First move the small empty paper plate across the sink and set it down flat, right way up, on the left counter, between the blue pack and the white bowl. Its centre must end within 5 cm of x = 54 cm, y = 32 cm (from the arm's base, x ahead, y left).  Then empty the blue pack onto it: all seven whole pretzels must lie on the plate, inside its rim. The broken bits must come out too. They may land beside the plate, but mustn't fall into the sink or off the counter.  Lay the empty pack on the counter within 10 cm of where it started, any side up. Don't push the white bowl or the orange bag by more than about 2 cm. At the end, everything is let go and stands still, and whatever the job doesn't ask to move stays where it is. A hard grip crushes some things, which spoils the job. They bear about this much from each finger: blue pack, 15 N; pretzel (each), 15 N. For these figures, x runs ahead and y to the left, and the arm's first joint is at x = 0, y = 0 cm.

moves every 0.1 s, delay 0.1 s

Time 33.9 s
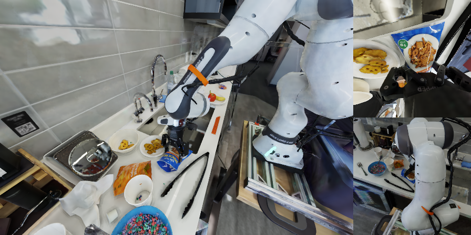C537 R502623332493590456577477441083e580476350

hold
hold
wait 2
R501499499500500500505
R501499499500500500506
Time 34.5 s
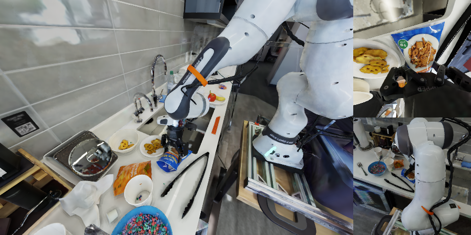C537 R501624333493590456577477441083e580476350

hold
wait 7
R500488500
R499477501
R499460502
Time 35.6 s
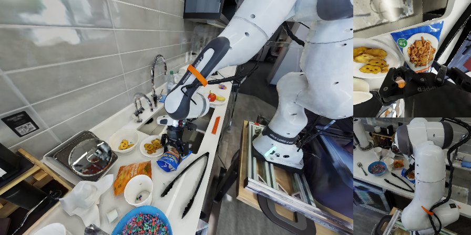C537 R501623332493590456577477441088e580475350

R501446504
R503439511
R504438518
R506446522
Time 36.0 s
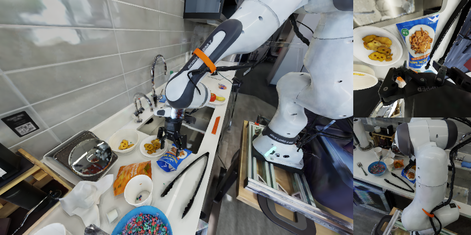C537 R497610333491590457578479441088e587471351

R507455523500500497500
R508467519500500496500
R509477515501500496500
R509486510501500496500
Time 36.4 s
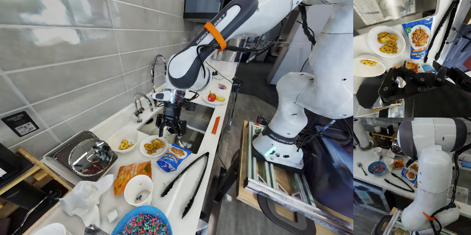C537 R496597338490589456578480441088e594466353

R509493507501500496500
R509497506500500496500
R509498506500500496500
R509498506500500496500
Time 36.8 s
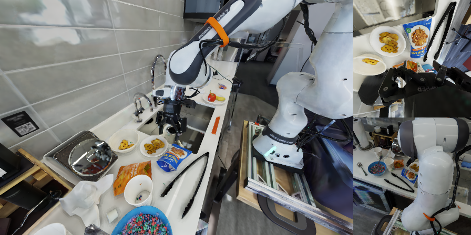C537 R496595339490589456578480441088e596465353

R507497506500501497500
R504497504
R502497502
R502499500
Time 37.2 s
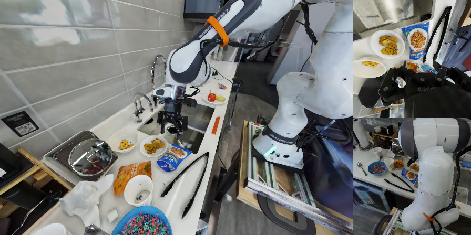C537 R498594341493590456577477440088e596465354

hold
hold
hold
hold
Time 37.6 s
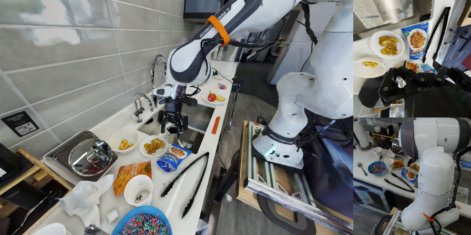C537 R498594341493590456577477440088e597465354

hold
hold
hold
hold
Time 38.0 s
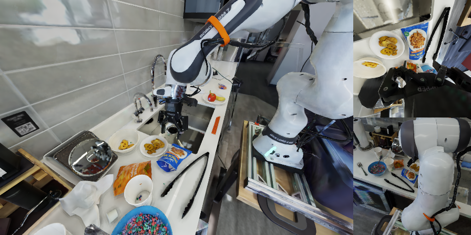C537 R498594341493590456577477440088e597465354

hold
hold
hold
hold
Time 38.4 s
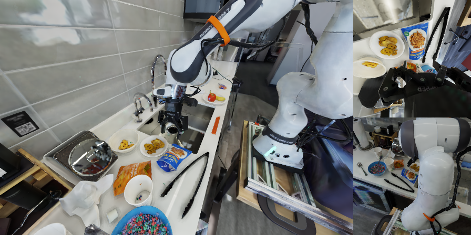C537 R498594341493590456577477440088e597465354

hold
hold
hold
hold
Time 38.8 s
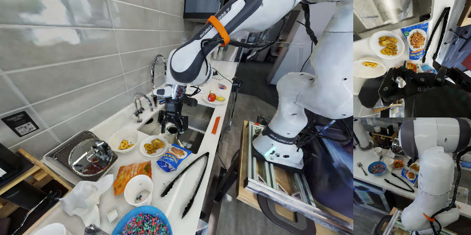C537 R498594341493590456577477440088e597465354

done
